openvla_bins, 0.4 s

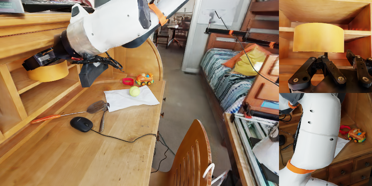R -300 -86 415, -91 25 33, -18 50 -85, 48. Camera 443, 6 -87 -50

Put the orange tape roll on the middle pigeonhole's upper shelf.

128 128 128 128 127 128 143
